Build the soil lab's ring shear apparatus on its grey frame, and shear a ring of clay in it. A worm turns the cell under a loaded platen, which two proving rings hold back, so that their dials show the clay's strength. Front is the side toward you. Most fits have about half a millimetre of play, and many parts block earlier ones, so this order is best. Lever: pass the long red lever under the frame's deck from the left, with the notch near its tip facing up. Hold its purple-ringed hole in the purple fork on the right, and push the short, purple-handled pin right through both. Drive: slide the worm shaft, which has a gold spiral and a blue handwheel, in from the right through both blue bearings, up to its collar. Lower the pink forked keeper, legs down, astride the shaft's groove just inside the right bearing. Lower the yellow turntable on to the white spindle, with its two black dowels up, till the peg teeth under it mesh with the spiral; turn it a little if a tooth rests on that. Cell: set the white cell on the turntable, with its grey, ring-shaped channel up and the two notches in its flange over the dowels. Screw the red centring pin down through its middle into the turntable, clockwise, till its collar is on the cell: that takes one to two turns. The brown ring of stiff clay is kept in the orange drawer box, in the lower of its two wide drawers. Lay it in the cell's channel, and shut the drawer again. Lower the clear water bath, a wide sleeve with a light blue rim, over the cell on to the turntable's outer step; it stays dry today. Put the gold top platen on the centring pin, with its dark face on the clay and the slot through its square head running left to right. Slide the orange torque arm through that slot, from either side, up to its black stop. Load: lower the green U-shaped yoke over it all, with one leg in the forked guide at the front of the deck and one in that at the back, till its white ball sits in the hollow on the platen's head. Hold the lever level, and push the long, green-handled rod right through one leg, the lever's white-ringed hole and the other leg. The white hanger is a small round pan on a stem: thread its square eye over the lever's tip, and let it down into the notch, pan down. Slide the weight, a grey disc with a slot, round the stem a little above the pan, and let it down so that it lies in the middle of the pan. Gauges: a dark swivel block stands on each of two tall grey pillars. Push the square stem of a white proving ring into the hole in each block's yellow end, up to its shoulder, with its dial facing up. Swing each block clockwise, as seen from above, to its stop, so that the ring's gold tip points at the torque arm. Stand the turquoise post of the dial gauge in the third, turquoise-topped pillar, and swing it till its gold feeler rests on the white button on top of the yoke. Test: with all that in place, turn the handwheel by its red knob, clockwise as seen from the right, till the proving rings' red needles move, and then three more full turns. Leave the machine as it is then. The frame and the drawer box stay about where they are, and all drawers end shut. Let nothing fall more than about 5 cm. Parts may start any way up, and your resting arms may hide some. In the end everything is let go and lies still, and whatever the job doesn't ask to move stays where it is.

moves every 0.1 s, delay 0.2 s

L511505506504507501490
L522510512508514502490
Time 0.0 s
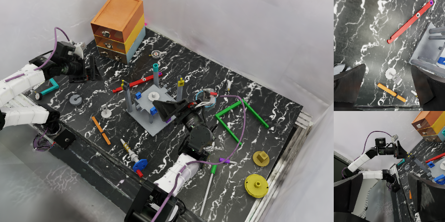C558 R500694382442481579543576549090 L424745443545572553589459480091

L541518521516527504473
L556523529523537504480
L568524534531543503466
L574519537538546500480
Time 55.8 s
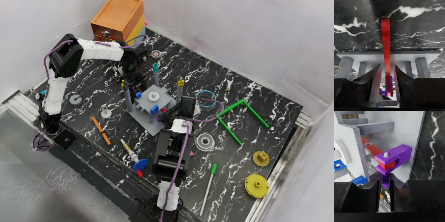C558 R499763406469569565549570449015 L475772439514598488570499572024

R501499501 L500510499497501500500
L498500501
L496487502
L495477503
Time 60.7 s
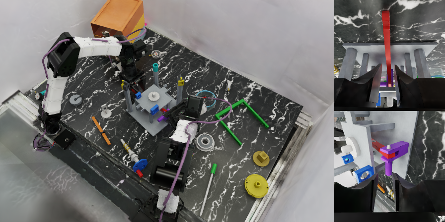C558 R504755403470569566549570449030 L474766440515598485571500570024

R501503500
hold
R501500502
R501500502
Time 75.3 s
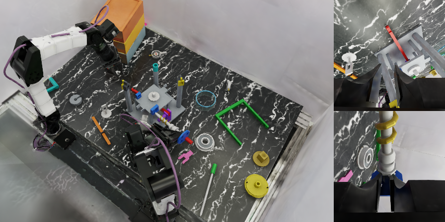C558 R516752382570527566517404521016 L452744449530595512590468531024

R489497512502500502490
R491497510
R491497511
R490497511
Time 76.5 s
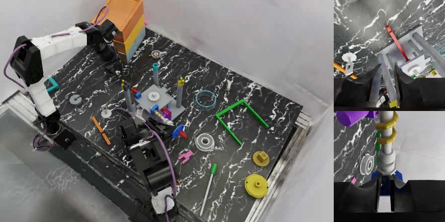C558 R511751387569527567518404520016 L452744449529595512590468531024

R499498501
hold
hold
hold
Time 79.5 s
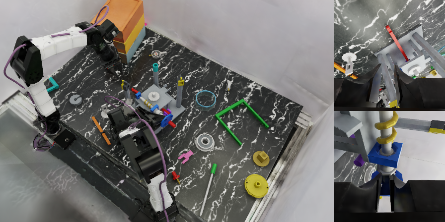C558 R500750399569527567519404518016 L452744449529595512590468531024

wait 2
R497500504
R494500507
R492500509
R493500508
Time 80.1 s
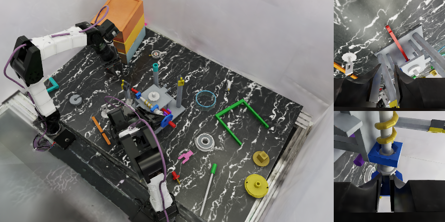C558 R500750399569526567519404518016 L452744449529595512590468531024

R494500506
R495500506
R494500506
R495500506
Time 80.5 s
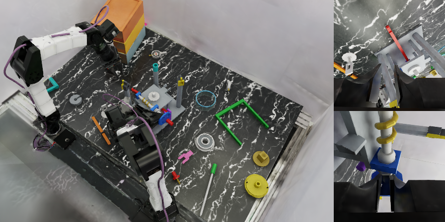C558 R497750402569526567519403518016 L452744449529595512590468531024

R497500503
R499500502
R499500502
R499500502
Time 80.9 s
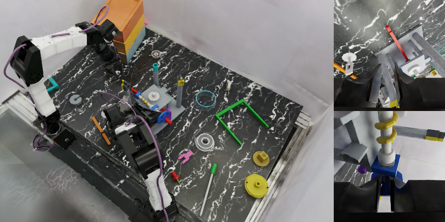C558 R496750403570526567518403518016 L452744449529595512590468531024

R499500502
R499500502
R499500502
R499500502
R499500502
R499500502
R499500502
R499500502
R499500502
R499500502500499501516
R499500502500499501516
R499500502500499501515
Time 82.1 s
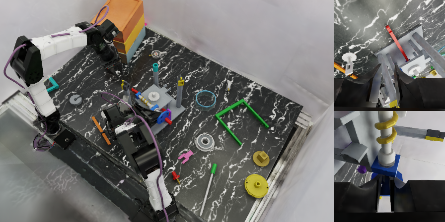C558 R496750403570526567519403518016 L452744449529595512590468531024

hold
R501505497
R501506497
R501506497
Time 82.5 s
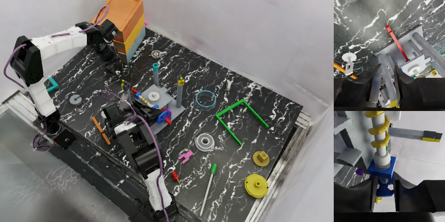C558 R495749404569525567519403516030 L452744449529595512590468531024

R496504493
R492502490
R491502489
R490500488
R493497489
R494494490
R493492491501503499500
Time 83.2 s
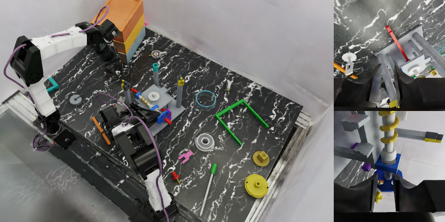C558 R492751402568527568519404519030 L452744449529595512590468531024

R495491493502503499500
R496490492502503499500
R497491491502503498500
R498491491502503497500
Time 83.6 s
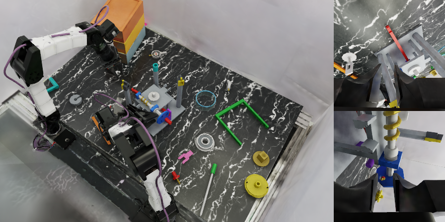C558 R490750400567529568521404520030 L452744449529595512590468531024

R498490493502503497500
R501490495503503497500
R503490496503504497500
R503490496503503496500
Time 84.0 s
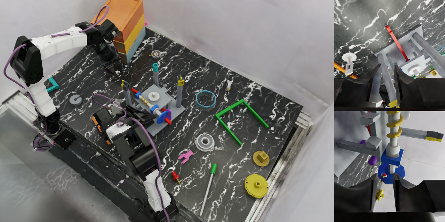C558 R488751399567530568521405521030 L452744449529595512590468531024

R503490496503503496500
R502492497502503497500
R501493498502502498500
R500496499
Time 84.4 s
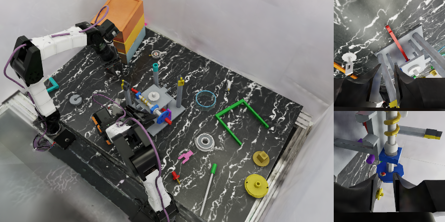C558 R489750398568528567520404520030 L452744449529595512590468531024

hold
hold
R501502499
R501502499
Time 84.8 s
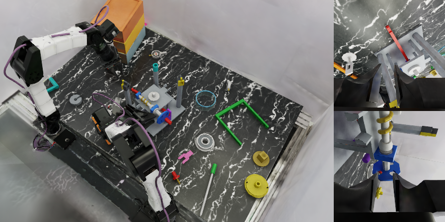C558 R489748398570526567519403517030 L452744449529595512590468531024

R501502499
R501502499
R501502499
R501502500
R501502499
R501502499
R497493497498498507500
R493483496498496514500
R493471491497495522500
R492460488497495528500
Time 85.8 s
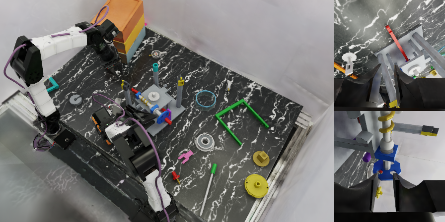C558 R489748398569527567519404519030 L452744449529595512590468531024

R499457483495498531500
R507461477492501532500
R522470468487507531505
R536475460483513531505
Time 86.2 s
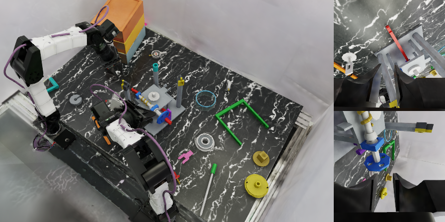C558 R488736394559542569539410521030 L452744449529595512590468531024

R543482456482519530506
R544486453481523530500
R538495456482525529500
R531501459483526528500
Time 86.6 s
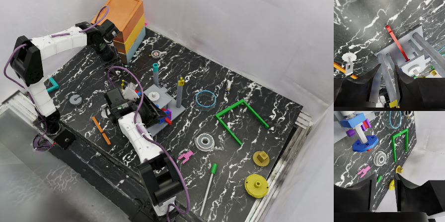C558 R499727386554563556564426522036 L452744449529595512590468531024

R522507466486528529500
R516511472488529529500
R510519482489533531506
R506526489490535533506
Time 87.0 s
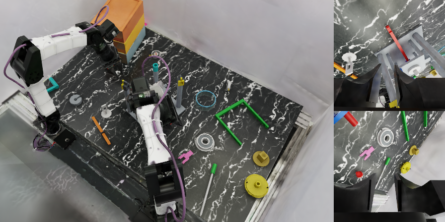C558 R513726376549581533583445509037 L452744449529595512590468531024

R502534497491538535506
R498538503493540536500
R498541508493541535500
R499543511494540534500
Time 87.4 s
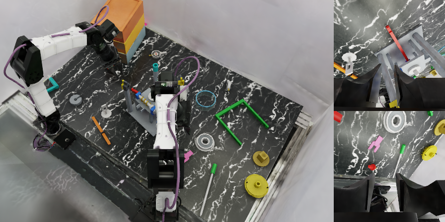C558 R520734374534593509593468481043 L452744449529595512590468531024

R504546510493538531500
R509547508493537529500
R513543504494532525500
R515540501495527522500
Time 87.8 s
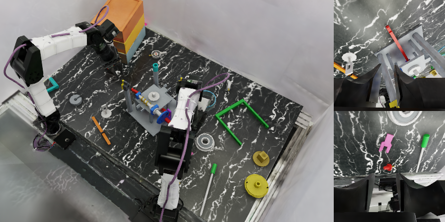C558 R524749374508599490585488448043 L452744449529595512590468531024

R511529498496520517500
R507522496497515514500
R499512498498510511500
R494506499499506509500
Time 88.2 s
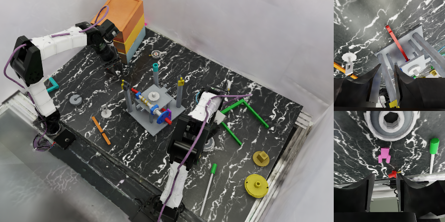C558 R532762373490598483570495429043 L452744449529595512590468531024

R492502499500505507500
R491501499500504507500
R492501499499504507500
R492499499499504506500
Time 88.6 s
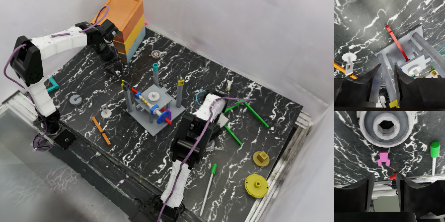C558 R533764373487598483568497426043 L452744449529595512590468531024

R493499498499503506500
R495499497498502504500
R497499497498501503500
R498499497
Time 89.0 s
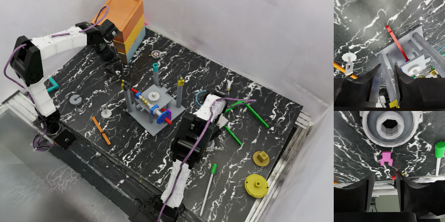C558 R532765373483597485566500425043 L452744449529595512590468531024

R499499498
R501498500
R502498501
R502498501
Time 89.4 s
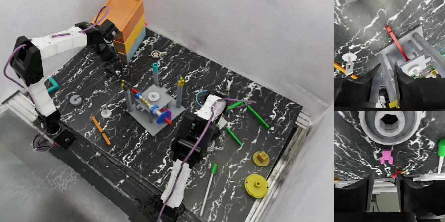C558 R531765372480596483565500424043 L452744449529595512590468531024

R502499502
R502499502
R502499502
R502499502
R502499502
R502499502
hold
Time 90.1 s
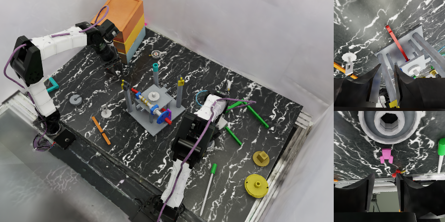C558 R531765372480596483565500424043 L452744449529595512590468531024

hold
hold
hold
R498510499500500500506
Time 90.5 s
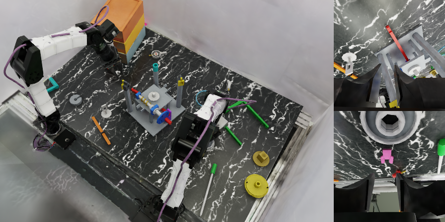C558 R531764373480597483565500424043 L452744449529595512590468531024

R497520497500500501506
R496529496500501501507
R494536493
R494536494
R495533496
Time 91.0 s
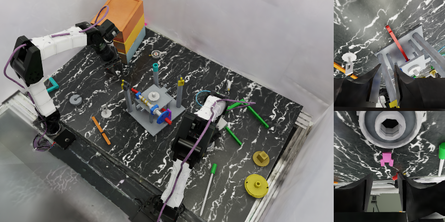C558 R531768372480597483565500424050 L452744449529595512590468531024

R495527498
R495523499
R495517499
R495513498
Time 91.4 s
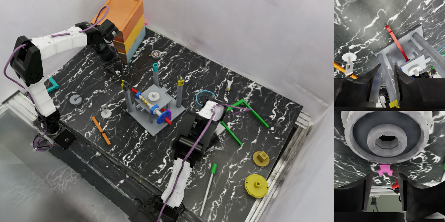C558 R530775371480597483565500424051 L452744449529595512590468531024

R495510497
R494508496
R494508495
R494508495
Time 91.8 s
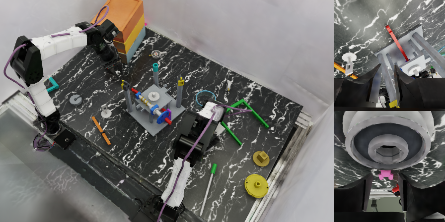C558 R530777372481597484565501424051 L452744449529595512590468531024

R494507496499500501460
R496504499499500500460
R498502500500500500460
R499500501500500500482
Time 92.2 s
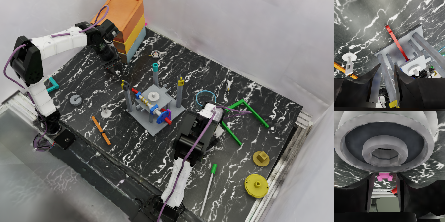C558 R530778370480597483564500423031 L452744449529595512590468531024

R500500501500499500482
R500500501500499500483
R500492501
R500483501
R499477500
R500471501
R500473502
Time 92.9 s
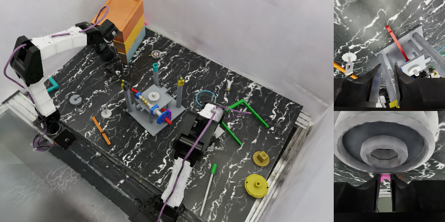C558 R529778370480596483564500423019 L452744449529595512590468531024

R501476503
R501479502
R501480503503500499490
R502481504503500499490
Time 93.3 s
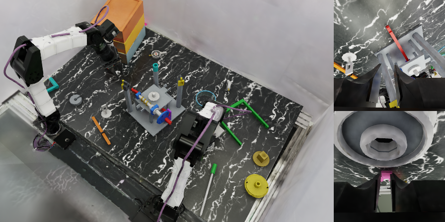C558 R529776369479596481564499423019 L452744449529595512590468531024

R502483504504500498490
R501488503503500499490
R500495500
hold
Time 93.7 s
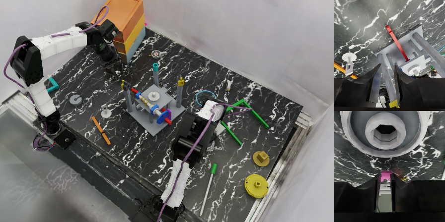C558 R529772370480597483564500423019 L452744449529595512590468531024

R500503500
R501504500
R501504501
R501504500
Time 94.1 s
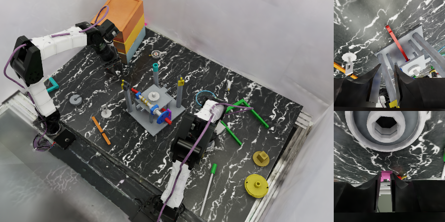C558 R529770370480597484564500423019 L452744449529595512590468531024

R501504500
R501504500
R500504501
R500504501
R500503501
R501502501
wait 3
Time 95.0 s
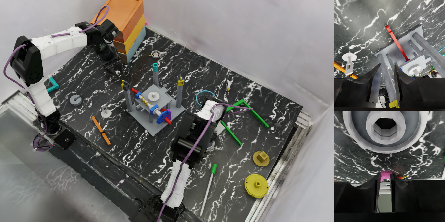C558 R529771370480596483564500423019 L452744449529595512590468531024

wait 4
R495492502506496501490
R491483504512492502490
R484472509524486503490
R477462512534481503490
R472455517542477502490
R471454524546474501490
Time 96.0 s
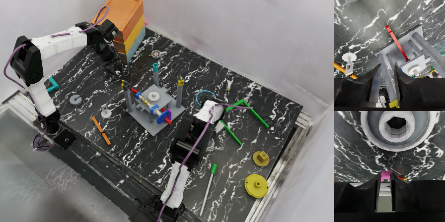C558 R528768372479597492568509427019 L452744448529595512590468531024

R470455529548472500490
R470455532548471498490
R469450533548470496490
R468444534549469493490
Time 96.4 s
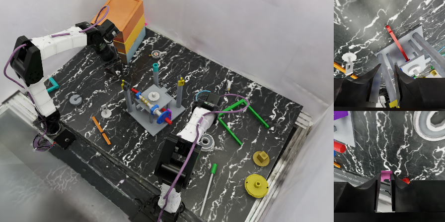C558 R520754377476593527581535452019 L452744448529595512590468531024

R466439535549468491490
R465436534549467490490
R463439535547467489490
R463443536546468489490
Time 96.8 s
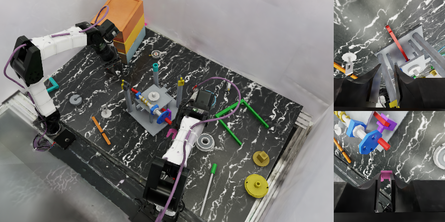C558 R511738386469576557591542493019 L452744448529595512590468531024

R465455536542469489490
R467463536540471490490
R470475535537473491490
R471485535535474492490
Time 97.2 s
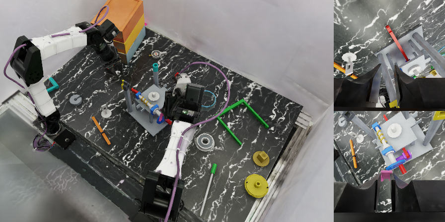C558 R501724395456555571590529533019 L452744448529595512590468531024

R473498534532476493490
R475506532529477494490
R480510524525482495490
R485511517522485496490
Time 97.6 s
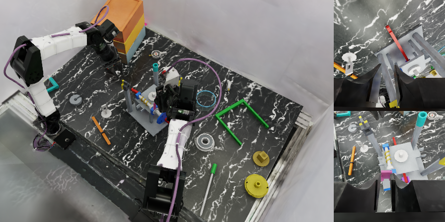C558 R493722404443539572581513557019 L452744448529595512590468531024

R490509509517490497490
R493507505514493498490
R494503503511495498490
R495502502509496499490
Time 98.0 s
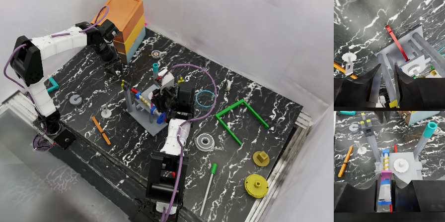C558 R490728409435531570574503567019 L452744448529595512590468531024

R495502501507497499490
R495504500506497499490
R495504498505497499490
R496503498504497499490
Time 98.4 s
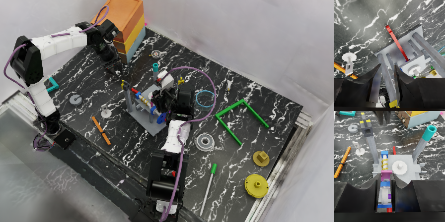C558 R489729410435528570573500568019 L452744448529595512590468531024

R496501498504497499490
R496501498504497499490
R496501498504497499490
R496501498504498499490
R496501499503498499490
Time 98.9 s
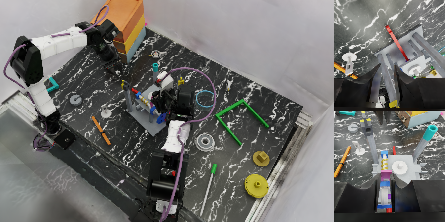C558 R489729410434528570573499569019 L452744448529595512590468531024

R497500499503499500490
R498497500
R500498500
hold
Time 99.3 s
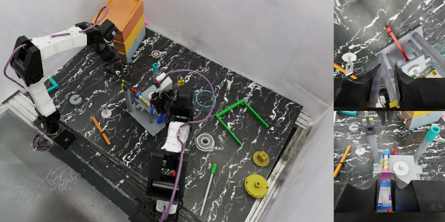C558 R488730409433527569572497570019 L452744448529595512590468531024

R500498500
hold
hold
hold
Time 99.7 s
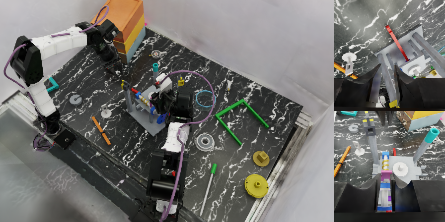C558 R488730409433526570571496570019 L452744448529595512590468531024

R499500499498500500490
R499501498
R498501499497499500490
R499502499
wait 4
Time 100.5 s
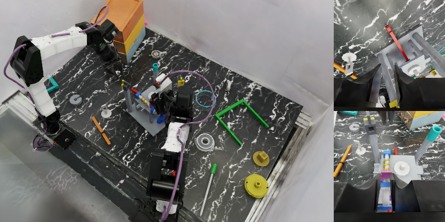C558 R488731409433527569571498570019 L452744448529595512590468531024

R499498501
R500497502
R500496502
R500497502
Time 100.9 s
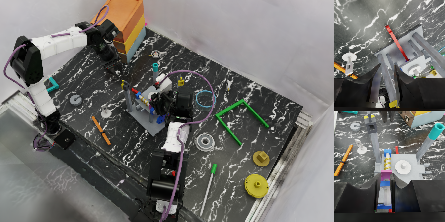C558 R488731408433528568571499570019 L452744448529595512590468531024

hold
hold
hold
R500502501
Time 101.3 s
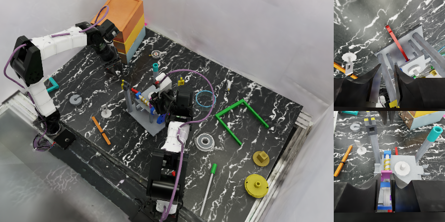C558 R488730409432528568571498571019 L452744448529595512590468531024

R500504501
R500505501
R500506501
R500506501
R501506500502501501490
R502505499
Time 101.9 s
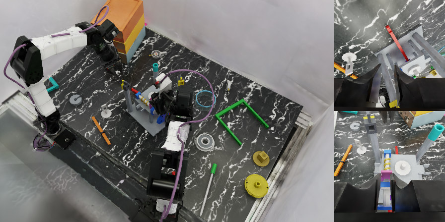C558 R488731409432528568571499571019 L452744448529595512590468531024

R503505497
R503508495
R503510494
R502511494
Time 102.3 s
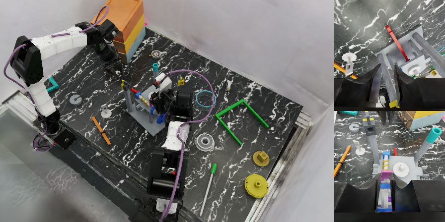C558 R488731410432526569570497571019 L452744448529595512590468531024

R502512495
R502513495
R502514496
R501517496
